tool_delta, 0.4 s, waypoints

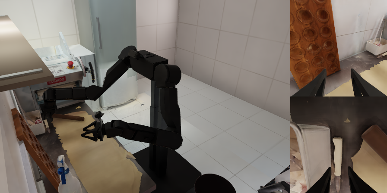R -674 810 1197, -27 96 -5, 81 26 53, 31. L -301 651 825, -99 9 -10, -10 2 100, 44. Camera 867, 0 48 88, 100 0 0

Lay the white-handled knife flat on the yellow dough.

R491495499500497502500 L499520503495501498499
